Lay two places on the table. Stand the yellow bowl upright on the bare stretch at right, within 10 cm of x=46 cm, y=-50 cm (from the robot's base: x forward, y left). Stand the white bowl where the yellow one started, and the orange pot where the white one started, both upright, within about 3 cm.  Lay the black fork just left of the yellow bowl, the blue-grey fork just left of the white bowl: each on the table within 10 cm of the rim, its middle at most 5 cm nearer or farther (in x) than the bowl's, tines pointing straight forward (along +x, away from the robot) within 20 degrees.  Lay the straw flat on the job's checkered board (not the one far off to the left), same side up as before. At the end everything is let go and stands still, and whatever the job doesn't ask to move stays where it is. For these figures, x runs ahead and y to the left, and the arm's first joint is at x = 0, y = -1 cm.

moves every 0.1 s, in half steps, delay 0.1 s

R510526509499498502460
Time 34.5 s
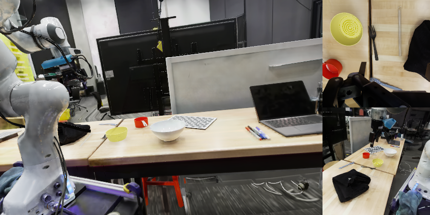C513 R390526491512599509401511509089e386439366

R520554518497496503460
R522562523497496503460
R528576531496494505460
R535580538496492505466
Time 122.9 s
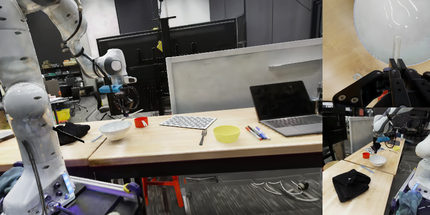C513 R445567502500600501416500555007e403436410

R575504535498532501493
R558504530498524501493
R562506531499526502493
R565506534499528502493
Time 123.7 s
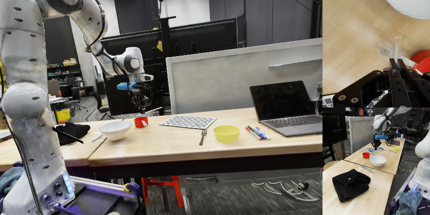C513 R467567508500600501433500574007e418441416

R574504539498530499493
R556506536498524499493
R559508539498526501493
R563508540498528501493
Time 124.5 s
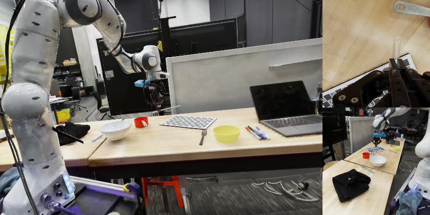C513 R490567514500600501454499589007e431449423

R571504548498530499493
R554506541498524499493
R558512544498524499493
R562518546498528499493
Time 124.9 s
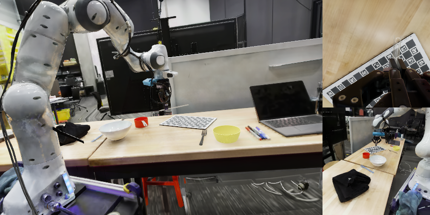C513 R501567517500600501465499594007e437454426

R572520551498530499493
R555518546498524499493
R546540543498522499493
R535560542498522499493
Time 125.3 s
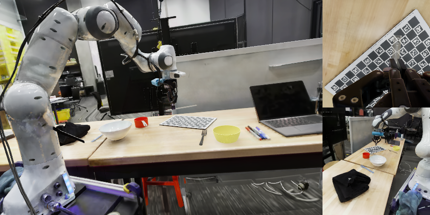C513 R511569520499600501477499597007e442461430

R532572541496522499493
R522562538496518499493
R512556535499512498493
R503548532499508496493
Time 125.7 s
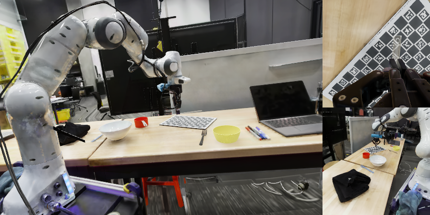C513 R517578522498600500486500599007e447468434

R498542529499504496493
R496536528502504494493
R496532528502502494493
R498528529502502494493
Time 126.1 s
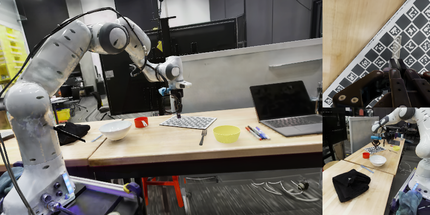C513 R517584522497600499488501599007e449472436

R498524529502502494493
R498524529502502492493
R496524528502502492493
R496522528502504492493
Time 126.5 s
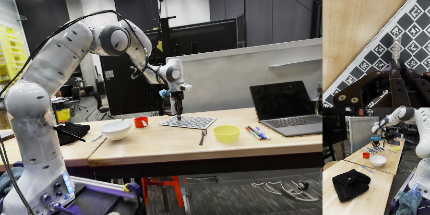C513 R518587522497600499488501599007e449474437

R494516527502504494493
R494510527502502494493
R496506528504502495493
R496504528504502495493
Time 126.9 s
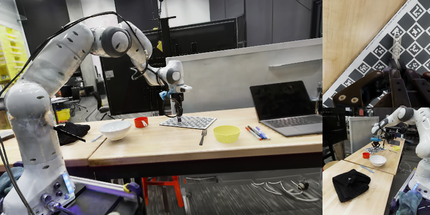C513 R518589522497600498489501599007e450475438

R494504527502502494493
R494504525502502494493
R493504523502502494493
R497504516
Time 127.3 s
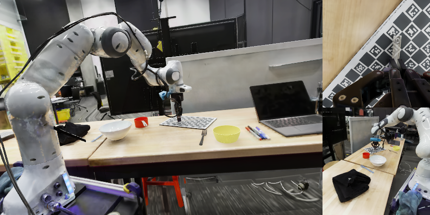C513 R517589524498600499489501599007e449475438

R500502506
hold
R503498497
R503498497
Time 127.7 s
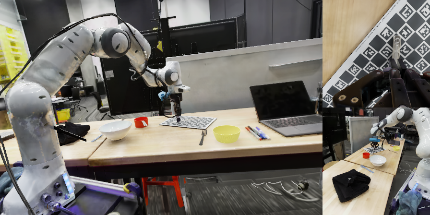C513 R517590526500600500490500599007e448476439

hold
hold
hold
R498498499500500500523
R498498499500500500523
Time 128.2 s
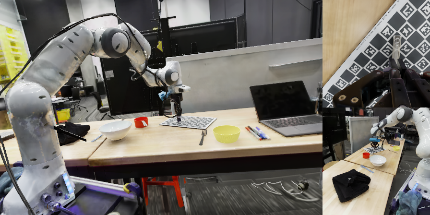C513 R517590526500600500490501599008e449476439

R498494499500500500521
R498492499500500500512
R494470500
R489450501
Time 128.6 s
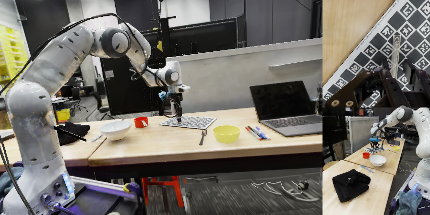C513 R518590526500600500490500599030e448475439

R462440508499498502510
R434438512497498503510
R421448508494498505507
R403460504493498504500
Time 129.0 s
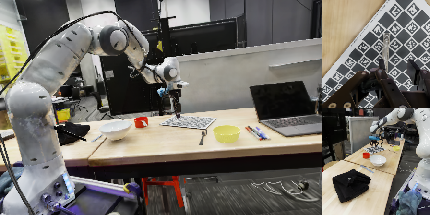C513 R515583530502600502489499599040e447473439

R393468501493498504500
R389472500493498504500
R387474500493498504500
R388474498493498502500
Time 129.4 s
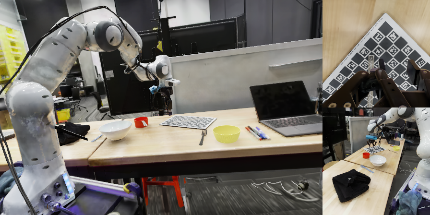C513 R503580535501600501487500599040e441468440

R390476496493498502500
R390478498493498502500
R392478499494498500500
R396480500494498500500
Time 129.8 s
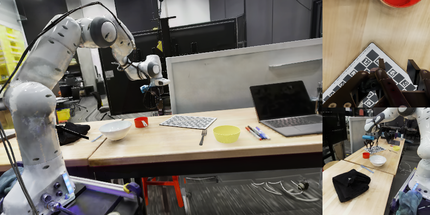C513 R488578539501600499486501599040e436465441

R396480500494498500500
R398480499494498500500
R405482497494498500500
R428484489494498500500
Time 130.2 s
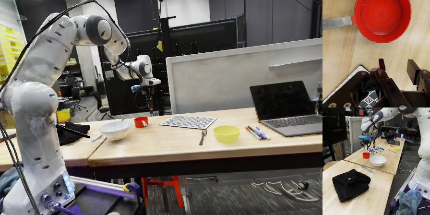C513 R474576543500600498485502599040e431462442

R438484485494498500500
R446486484494498500500
R451486483494500500500
R453486482494500500500
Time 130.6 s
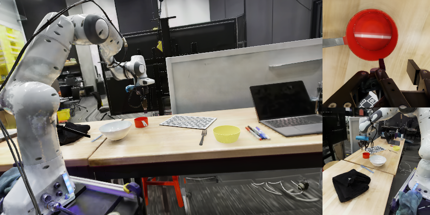C513 R465575546500600498484502599040e428461443

R458486481494500500500
R463486478492500500500
R467486478492500500500
R470488476492500500500
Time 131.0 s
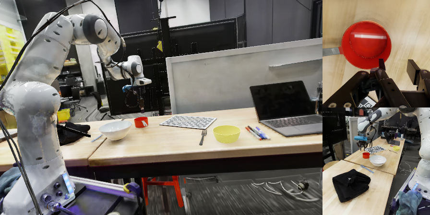C513 R461575547501600498484502599040e426460444

R469486478494500500500
R471486477494500500500
R476488476494500500500
R481488473494500500500
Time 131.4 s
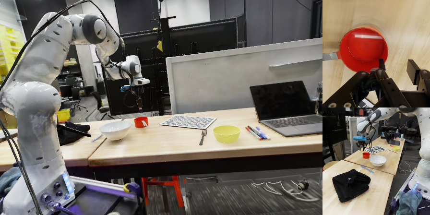C513 R458575548501600497483503599040e425460444

R485490473494500500500
R486490471494500500500
R488490471494500500500
R488488471494500500500
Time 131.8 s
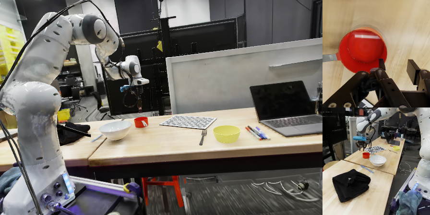C513 R457575548501600497483503599040e425460444

R488488476
R491490483
R495496490
R497500497
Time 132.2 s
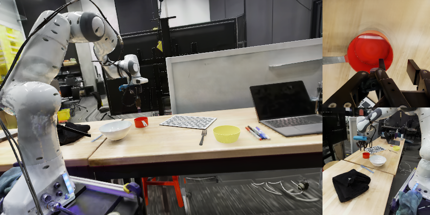C513 R456573545501600495483505598040e424458443

hold
R501504502
R501502504
R501502504
R501502504
R501502504
R501502504
R501502504
R501502504
R502526507
R503548509
R503566509
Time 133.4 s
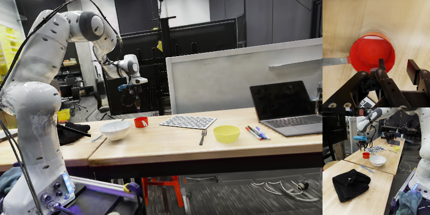C513 R456574544501600494483506598040e424458442

R507576512
R509568513
R509558513
R509538513
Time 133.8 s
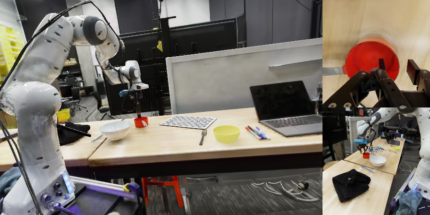C513 R455583543499600493484507598040e426461445

R509524513
R509512513
R509508513
R509508513505498497460
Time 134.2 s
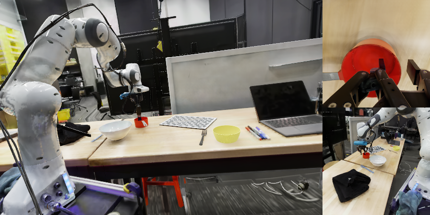C513 R455586543499600493484507598040e426463446

R509508513503498497460
R507508511503498497464
R506506508502500499474
R503504505502500499483
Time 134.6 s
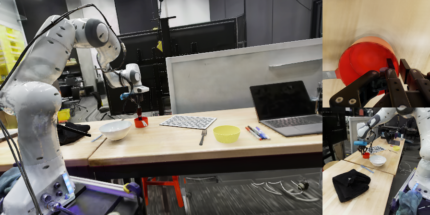C513 R456587545500600494483506598012e426463447

R503500503500500500493
hold
hold
hold
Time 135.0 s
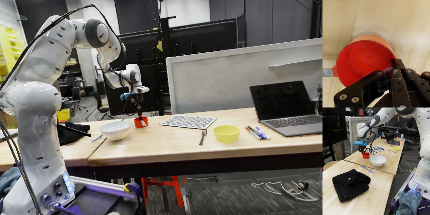C513 R456587545501600495483505598004e426464447

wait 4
R499494496
R499488496
R500470492
R501452490
R501424484
R501400477
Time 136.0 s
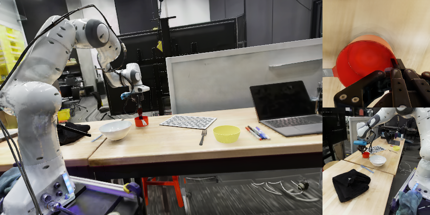C513 R457585546501600495483505598004e426463447

R497412476
R492436477
R487466480
R485486479498498506496
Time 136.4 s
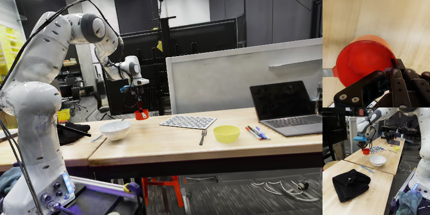C513 R459575546503600495484505599004e424459444

R485492481498498506496
R487490481
R492488485
R495490490
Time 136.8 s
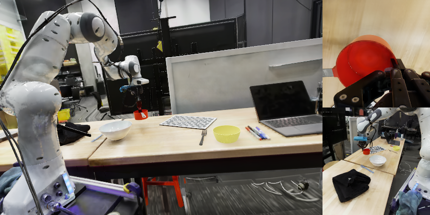C513 R458574544502600494483506598004e424459443

R498492493
hold
hold
R501504502
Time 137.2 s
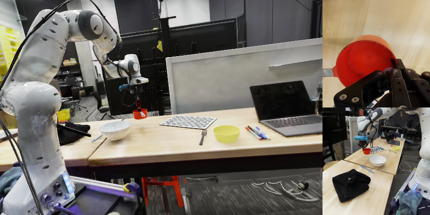C513 R457573543501600494483506598004e423457442

R501504504
R501502504
R501502504
R501502504
R501502504
R501502504
R501502504
R515506477502496501496
R529508452502492501496
R531508445502490501496
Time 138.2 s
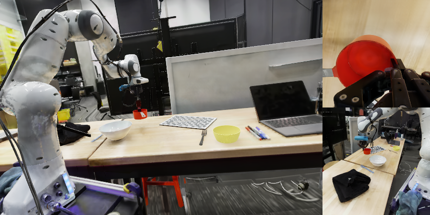C513 R458573542501600494482506598004e424457441

R536504429502486501496
R534502420504482499496
R535500412504478499496
R524498432505484497496
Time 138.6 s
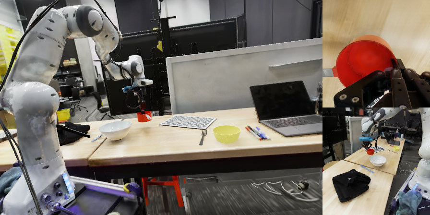C513 R464576532500600493475507597004e425454437

R523496430505482497496
R526498428505480497496
R531500417505478497496
R526498435505484497496
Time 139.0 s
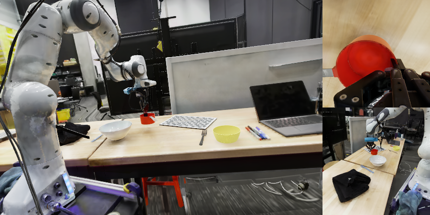C513 R469577522501600493466507594004e425451432

R528498429505484497496
R531498426505480497496
R535500417505478497496
R528498433505482497496
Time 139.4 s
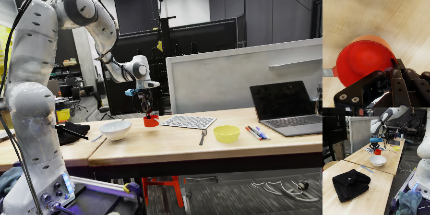C513 R473578511501600493458507590004e425448427

R529498431505482497496
R529498429505480497496
R537500419505478497496
R530498436505484497496
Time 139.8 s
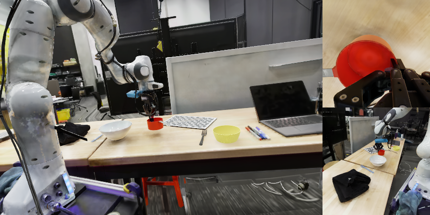C513 R478579501501600493449506586004e425446422

R530500434506484495496
R530500434506482495496
R531502432504480495496
R529502438503482497496
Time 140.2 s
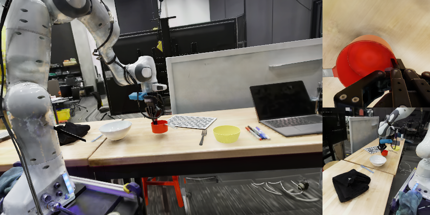C513 R483580491501600494442506581004e424444419

R523508451503488497496
R519512466506492495496
R513516477506494495496
R511516483506496495496
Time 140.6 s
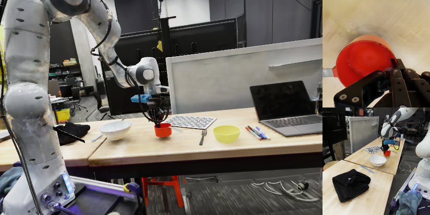C513 R486583483501600494438506578004e425443416

R510514486504496495496
R512514489503498497496
R514514489
R516516490504496495496
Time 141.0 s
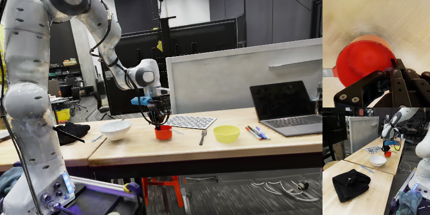C513 R487585481501600494437505578004e425444416

R517518493504496495496
R514514494504496495496
R513512498
R515508500
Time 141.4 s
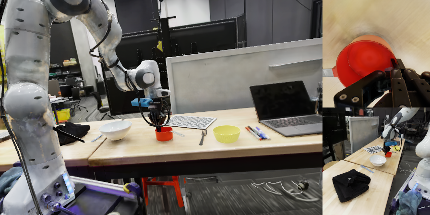C513 R487586479501600495437505577004e426444416

R514506502
R514506502
R514506502
R510506501
